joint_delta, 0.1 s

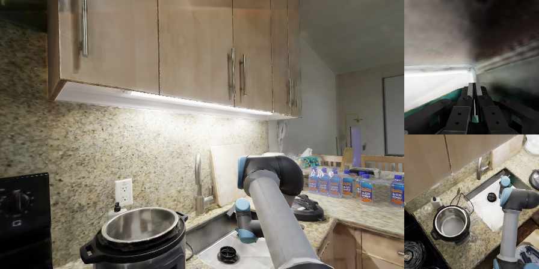R joints -226 -22 77 -187 -97 -47, 668 -547 29, 38 -56 -74, -15 -82 55, 1. Camera 40 396 599, 72 -70 0, -70 -72 -2

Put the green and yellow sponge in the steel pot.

R507492523486496505499
